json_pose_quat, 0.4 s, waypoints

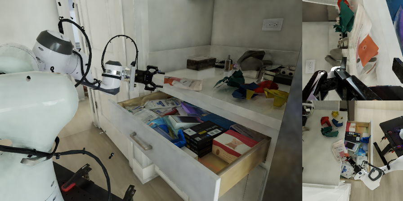R 784 57 31, 34 -93 -15, -5 14 -99, 75. Camera -122 -368 316, 81 45 -38, 48 -88 -3
{"arm": {"position": [0.784, 0.057, 0.031], "rotation": [0.115, -0.131, 0.746, -0.643], "gripper": 0.075}}

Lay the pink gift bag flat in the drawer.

{"arm": {"position": [0.803, 0.020, 0.021], "rotation": [0.111, -0.131, 0.747, -0.642]}}
